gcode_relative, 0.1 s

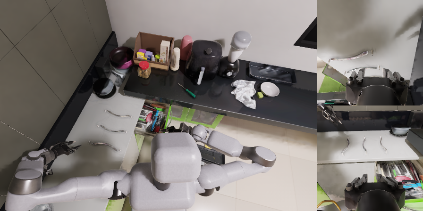R 362 -15 117, 26 78 -56, 95 -32 0, 23. L 299 545 124, 58 -40 -71, 57 82 0, 49. Camera -115 33 1268, 52 -4 -85, -4 -100 2

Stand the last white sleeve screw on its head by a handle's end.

M2
